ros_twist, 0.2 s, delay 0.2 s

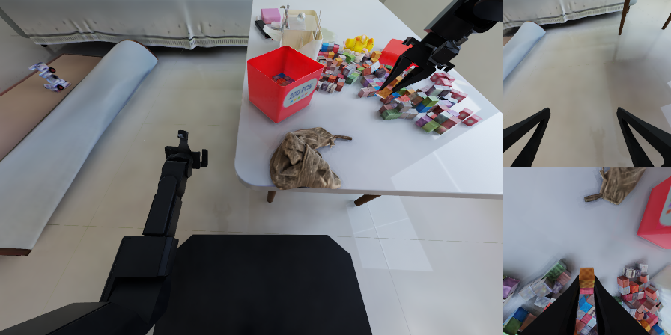R 600 -318 68, -11 40 -91, 56 79 27, 19. L 602 270 -195, 84 7 -53, -1 -99 -15, 99. Base. Camera 220 24 320, 51 1 -86, 0 -100 -1

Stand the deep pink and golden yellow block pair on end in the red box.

right_twist: {linear: {x: -0.021, y: 0.021, z: 0.006}, angular: {x: 0.42, y: 0.16, z: -0.53}}
right_gripper: {position: 0.013}
left_twist: {linear: {x: 0.000, y: 0.000, z: 0.000}, angular: {x: 0.00, y: 0.00, z: 0.00}}
left_gripper: {position: 0.099}
cmd_vel: {linear: {x: 0.000, y: 0.000}, angular: {z: 0.00}}
